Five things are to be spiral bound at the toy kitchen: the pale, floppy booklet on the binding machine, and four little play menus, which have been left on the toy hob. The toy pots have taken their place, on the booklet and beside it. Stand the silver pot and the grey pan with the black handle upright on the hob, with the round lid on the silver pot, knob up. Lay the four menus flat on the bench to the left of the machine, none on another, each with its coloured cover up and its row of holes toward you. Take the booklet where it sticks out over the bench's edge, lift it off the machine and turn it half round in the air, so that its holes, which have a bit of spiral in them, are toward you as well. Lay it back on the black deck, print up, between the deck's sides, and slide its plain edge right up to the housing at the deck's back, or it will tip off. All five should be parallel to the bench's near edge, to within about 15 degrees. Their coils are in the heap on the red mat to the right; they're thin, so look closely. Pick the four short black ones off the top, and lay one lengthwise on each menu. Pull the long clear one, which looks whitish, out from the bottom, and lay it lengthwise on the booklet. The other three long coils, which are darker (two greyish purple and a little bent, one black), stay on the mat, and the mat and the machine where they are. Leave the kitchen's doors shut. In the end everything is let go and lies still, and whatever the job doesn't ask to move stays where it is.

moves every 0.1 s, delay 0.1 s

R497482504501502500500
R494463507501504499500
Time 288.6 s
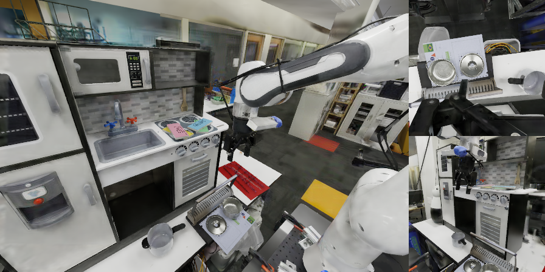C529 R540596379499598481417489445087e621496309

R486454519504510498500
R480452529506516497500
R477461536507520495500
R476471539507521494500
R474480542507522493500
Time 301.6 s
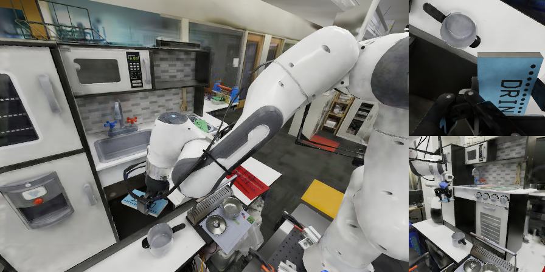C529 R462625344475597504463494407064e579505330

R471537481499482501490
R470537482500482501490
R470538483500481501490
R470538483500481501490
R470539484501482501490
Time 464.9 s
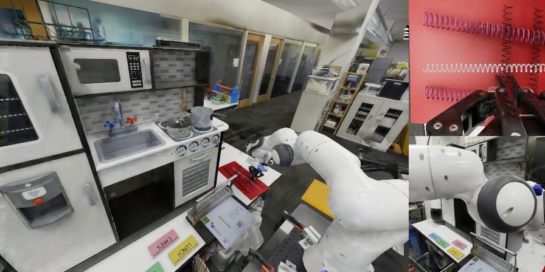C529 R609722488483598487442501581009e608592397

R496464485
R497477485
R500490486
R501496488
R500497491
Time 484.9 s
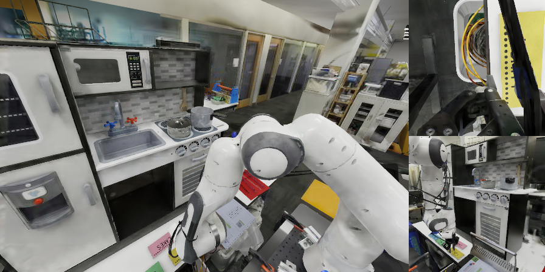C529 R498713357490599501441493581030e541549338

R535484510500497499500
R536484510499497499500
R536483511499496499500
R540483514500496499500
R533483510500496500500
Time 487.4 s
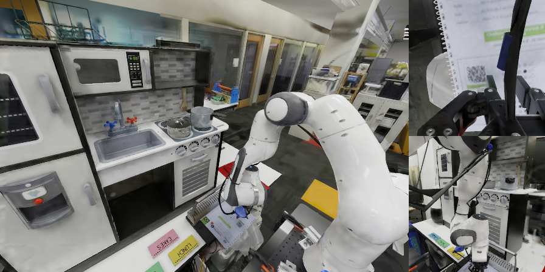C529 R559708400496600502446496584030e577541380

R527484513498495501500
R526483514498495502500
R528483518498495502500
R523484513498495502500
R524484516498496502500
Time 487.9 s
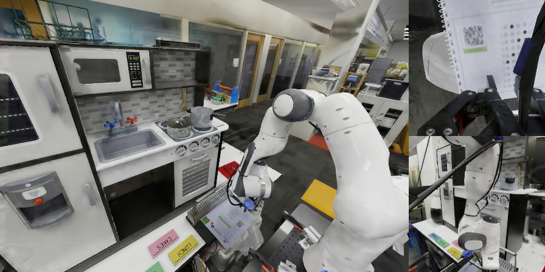C529 R571706409495600502446495584030e587539384

R523485519498495502500
R525485524498495502500
R519486519498495502500
R518486522498495502500
R517487524498495502500
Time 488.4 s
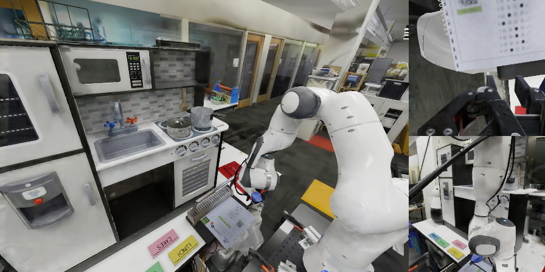C529 R583704420494600502447495585030e596537386

R518486529499495502500
R514487522499495502500
R512488525498495502500
R511488528498495501500
R511488535498495501500
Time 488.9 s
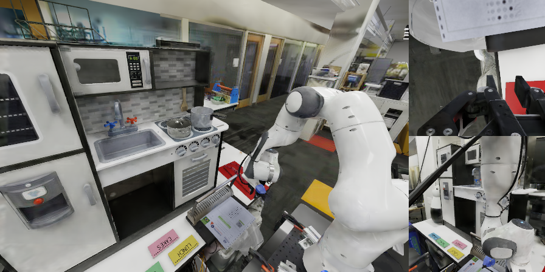C529 R591702432493600502448495585030e602537387

R508490527498495501500
R507492529498495501500
R506495531498495500500
R507497537498495500500
R505499529498495500500
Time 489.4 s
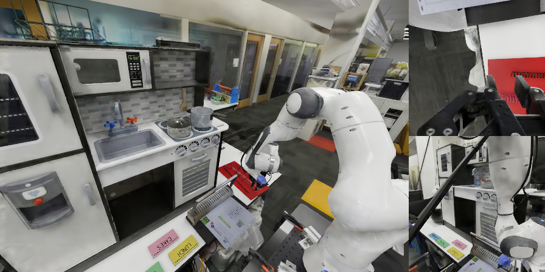C529 R595699445493600502448495585030e603538387

R504502531498495499500
R504503534498494499500
R505503540499495498500
R503503532499495498500
R503504533498495498500
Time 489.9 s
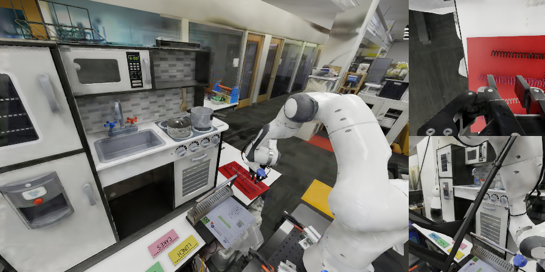C529 R599698460493600502447495585030e604542390

R502505535498495497500
R503504541498496497500
R503504533499497497500
R503506535499497496500
R504508537498497496500
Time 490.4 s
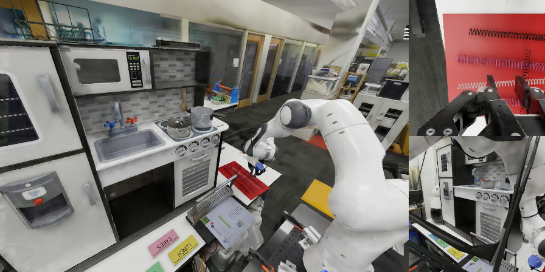C529 R601699474493600502445495583029e604550393

R504508542498498496500
R503507535498498496500
R504512536499498495500
R505517537499499495500
R506520539499499495500
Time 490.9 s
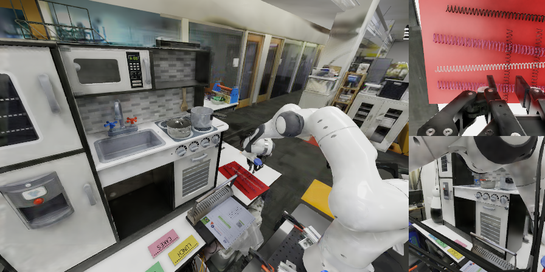C529 R602701487495600501444497583029e604561396

R506518533499499495500
R505522521499499496500
R505524510499499496500
R505524503499499497500
R506521500499499497500
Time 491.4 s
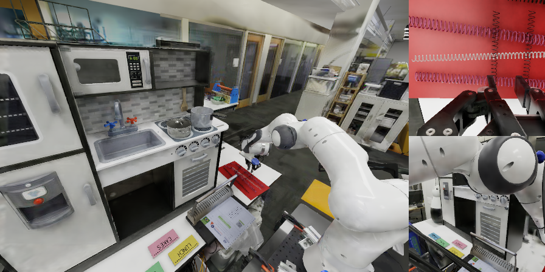C529 R603708496497600501443498582029e604575398

R506516500499500497500
R506512501
R505509501
R505508500
R506508500
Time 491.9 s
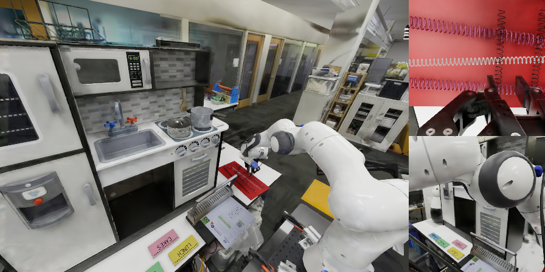C529 R603714495498600500443498582029e604581398

R506508499
R506506500
R506503500
R505500501
R505499501
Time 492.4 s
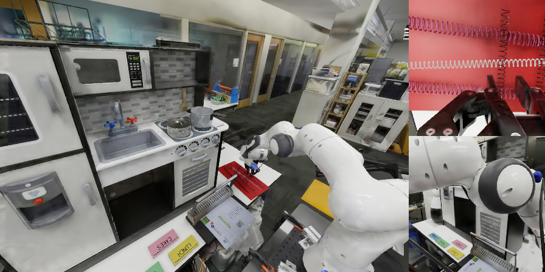C529 R604717495498600500443499582029e604584398

R505498500
R505499500
R504499499
R502499499
hold
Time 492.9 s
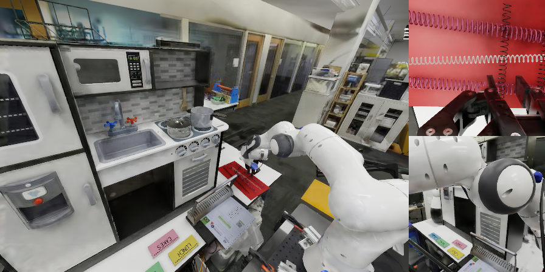C529 R605717495500600501443500582029e605584398

R498500499
R498500499
hold
hold
hold
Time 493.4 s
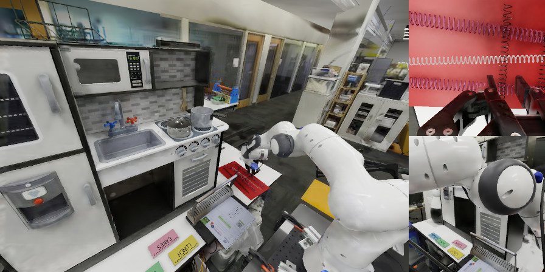C529 R605717495500600500443500582029e605584398

hold
R500502500
R499504500
R499506500
R499508501
R500509501
R500509502
R500509502
R500509502
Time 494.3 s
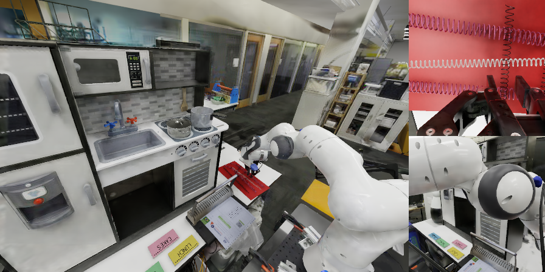C529 R605719495500600499443500582029e605586398

R499509502
R499508502
R499508502
R500508502
R500507502
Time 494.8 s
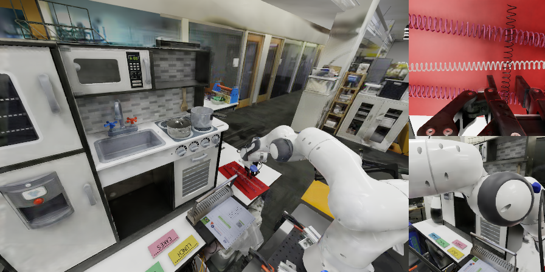C529 R604722495500600499443500582029e605589397

R500505502
R500503502
R500501502
hold
hold
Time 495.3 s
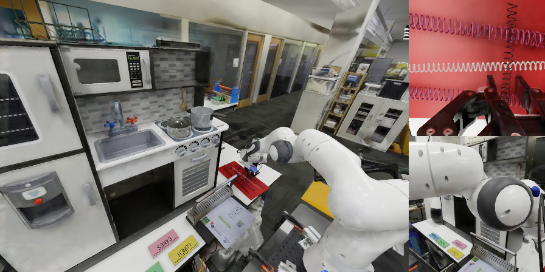C529 R604723495500600500443500582029e606591397

hold
hold
hold
hold
hold
R500500500500500500470
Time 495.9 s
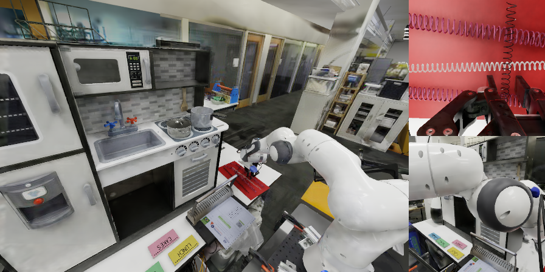C529 R604723495500600500443500582029e606592397

R500500500500500500470
R500500500500500500472
R500500500500500500482
R500500500500500500490
R500500500500500500490
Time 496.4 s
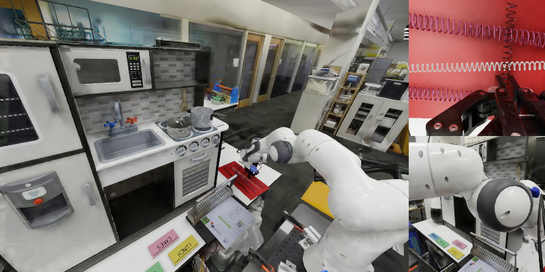C529 R604723495500600500443500582009e606592397

R500500500500500500490
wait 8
R500481496
R499463492
R498451476498500500490
R496444459
R493451445496500500490
R493459435496500500490
R493466431496500500490
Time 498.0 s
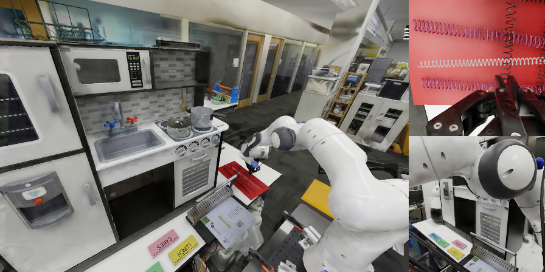C529 R604711491500600498444502583009e603574398

R494472430
R494474431498500501490
R494475433498501501490
R493475434
R493475435499501502490
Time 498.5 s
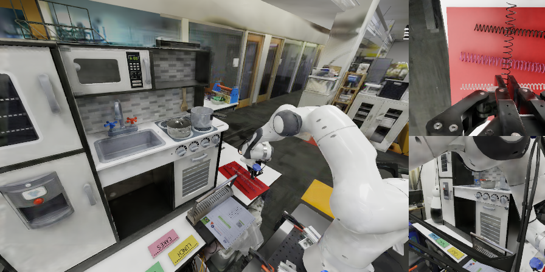C529 R601705473502600494444506583009e600557395

R492476436
R492477436499501501490
R492478436
R491479437
R489481438500501501490
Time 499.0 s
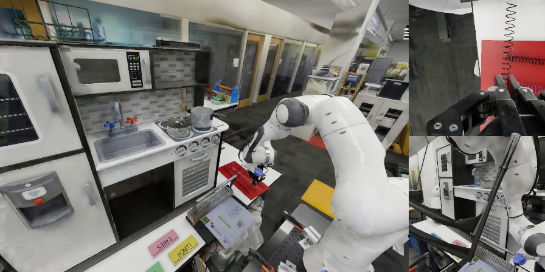C529 R599701455501600490445509583009e597545390

R488483438
R488484440500501500490
R486485441
R483486443
R482486444501501499490
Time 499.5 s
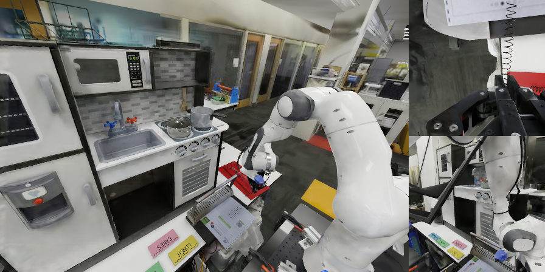C529 R592700434502599488444511582009e593537384

R479487446
R477487449501501498490
R475488451
R473489453502501498490
R472489455
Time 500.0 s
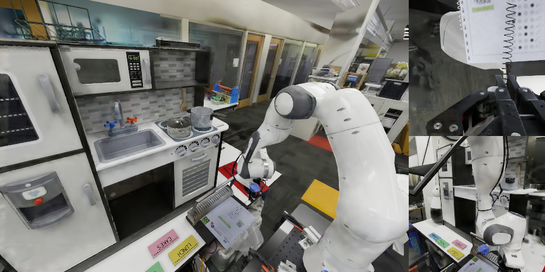C529 R582699418504599486444514581009e586533379

R473490456502501499490
R473490458501500499490
R473490459
R473490461
R472490461502501499490
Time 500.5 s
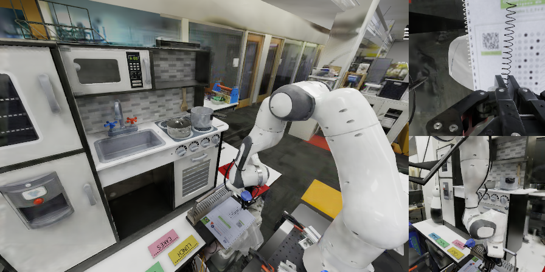C529 R570700406506599484443516580009e578531374

R472491461
R472491461503500499490
R472491462503500499490
R473492462503500499490
R473492464503500499490
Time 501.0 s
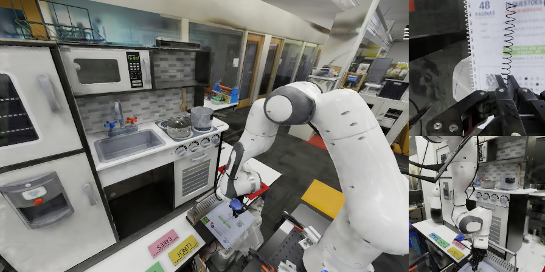C529 R554700392507598484442517579009e568531366

R473492464503501500490
R473493465503501500490
R473493466503501501490
R471494468503500501490
R469495469503500501490
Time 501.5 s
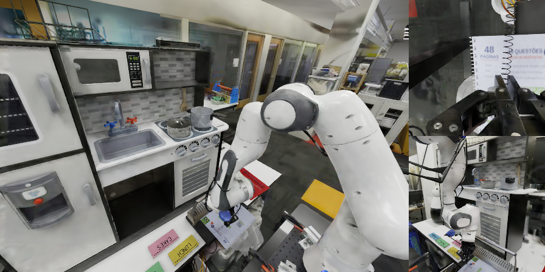C529 R541700379509598485440517578009e560531357

R468495470503501501490
R476496476503501501490
R475498476
R473499477
R469501475502501501490
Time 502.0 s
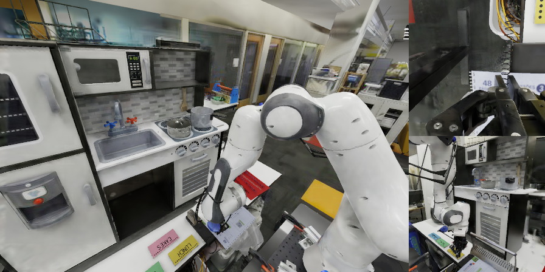C529 R528699369508599487439515578009e555531348

R475501479
R473502479
R471502481501501500490
R466502481
R473502485
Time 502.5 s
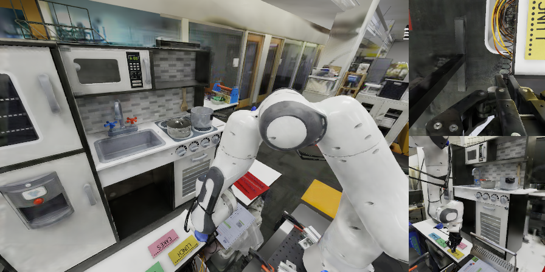C529 R514700360506599488438513578009e550533341

R471503485502500500490
R469504486
R465504485
R471503488502500500490
R469504488
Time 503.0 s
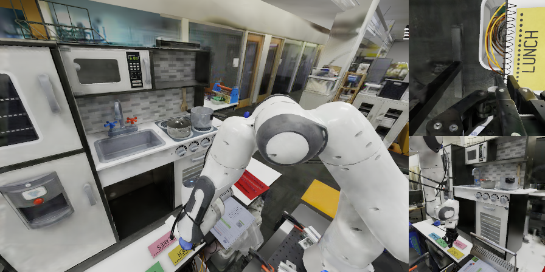C529 R500700354506599489438512577009e546537334

R468504488502500501490
R463504487503500501490
R470504490
R469505489
R466505489503499500490
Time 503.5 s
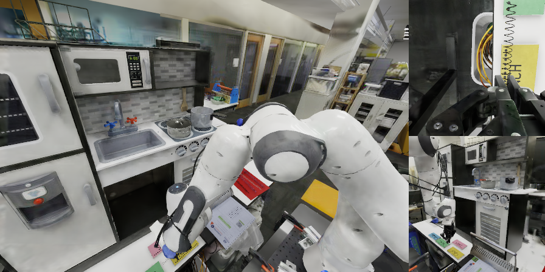C529 R486701348504599491437510577009e542542328

R462505488503499500490
R468505490503499500490
R467507489504499500490
R465508489504499500490
R461508487504499501490
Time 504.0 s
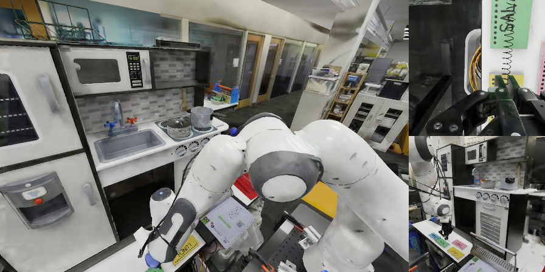C529 R472702343503600493436507577009e539548323

R467508490503500501490
R467511489504500501490
R466515489504499501490
R462518486505499501490
R468517489504499500490
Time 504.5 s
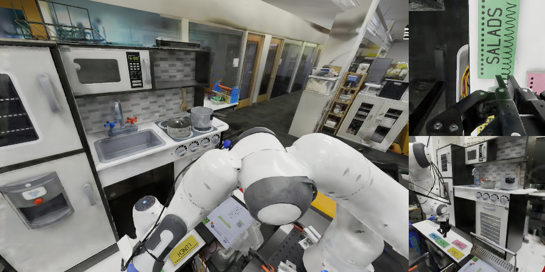C529 R460704338501600495436504576009e536555318

R481524492504500500490
R492529496
R499531499
R501529500
R500523500
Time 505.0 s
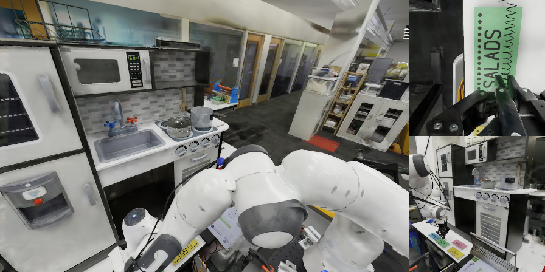C529 R454714334502600498435503576009e534567315

R498518499
R497513499502500503490
R496509499502500503490
R498508499502500503490
R499508499
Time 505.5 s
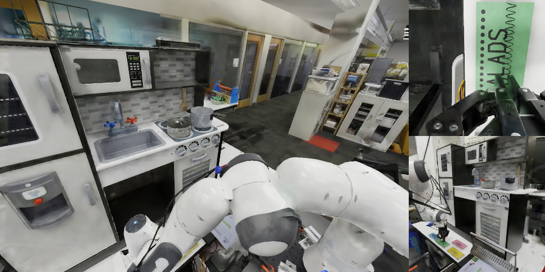C529 R454720333503600499435503576009e533572315

R500509500
R501509500
R500506500
R499503500
R497501499
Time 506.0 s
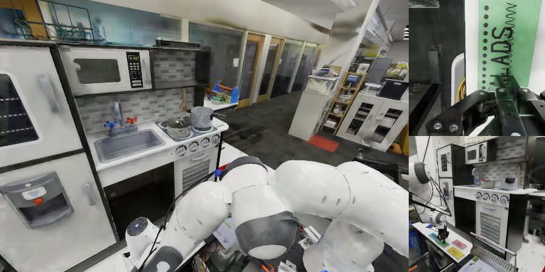C529 R455723333503600499435502576009e533575314

R497500499
R497500499
R498500499
hold
hold
hold
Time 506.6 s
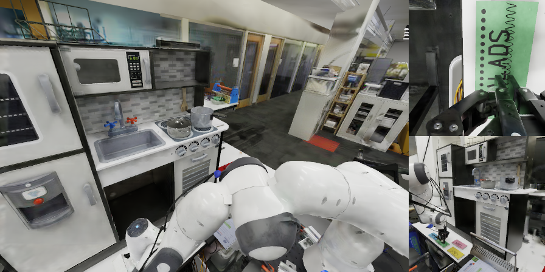C529 R454723333500600500435500576009e533575314

R503500500
R503500500
R503500500
R503499500499500499520
R503499500499500499520
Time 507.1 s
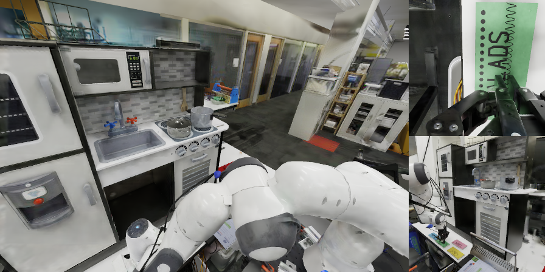C529 R454723333500600501435500576009e533575314

R507481502499500499520
R511463504500500499512
R522456510
R532453514
R541457517
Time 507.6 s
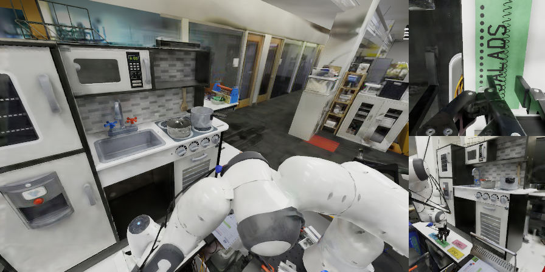C529 R456718335500600501436499577030e534569314

R548466519500499499500
R551472521
R552476521
R552479521500498499500
R550480520
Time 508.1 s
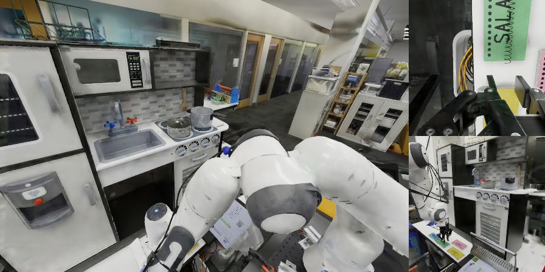C529 R469710342500600503437498578030e536555315

R548481518
R547481517499498499500
R547482517
R545482517
R545483517499498500500
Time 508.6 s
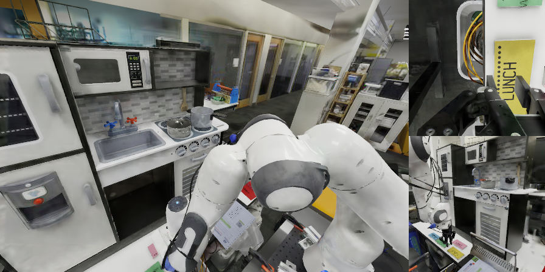C529 R489707351502600506437497578030e539546320

R544483518
R544483518
R543483519499498500500
R542483520
R541484520
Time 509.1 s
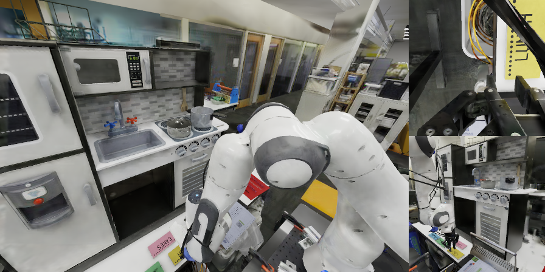C529 R504705358503600507438496578030e542541326

R539484521499498500500
R539484522
R537485523499498500500
R536485524499498500500
R535485526
